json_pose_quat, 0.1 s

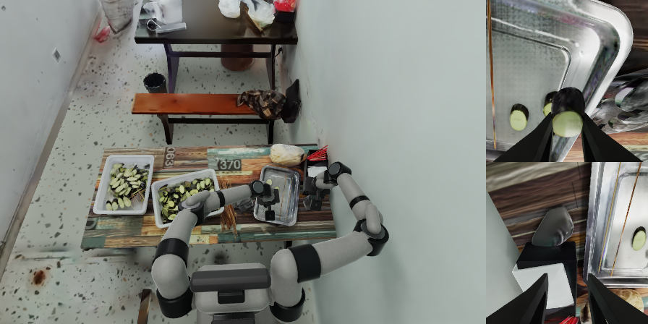R 406 -364 184, 8 -2 -100, 25 97 0, 35. L 421 -161 78, 18 3 -98, -3 100 2, 24. Camera -85 -16 1310, 51 -3 -86, -5 -100 1
{"right": {"position": [0.406, -0.364, 0.184], "rotation": [0.043, 0.124, 0.991, -0.003], "gripper": 0.035}, "left": {"position": [0.421, -0.161, 0.078], "rotation": [0.093, -0.012, 0.996, 0.012], "gripper": 0.024}}

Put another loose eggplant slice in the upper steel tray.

{"left": {"position": [0.418, -0.196, 0.061], "rotation": [0.089, 0.056, 0.994, -0.004], "gripper": 0.017}}
